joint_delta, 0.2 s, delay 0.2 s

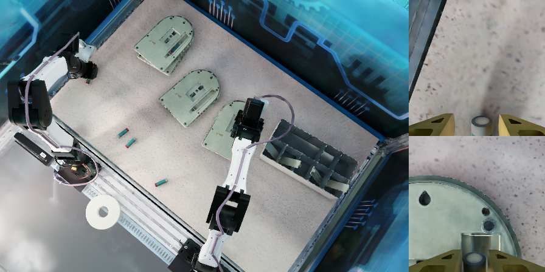R joints 21 126 99 -34 4 9, 506 -122 66, 48 12 -87, 20 -98 -2, 13. L joints 36 100 56 -32 3 12, 285 498 22, 24 11 -97, 39 -92 -1, 26. Camera 138 -195 1281, 17 13 -98, 62 -79 0

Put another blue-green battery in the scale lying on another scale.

R501513521523520501487 L495506498503500494501
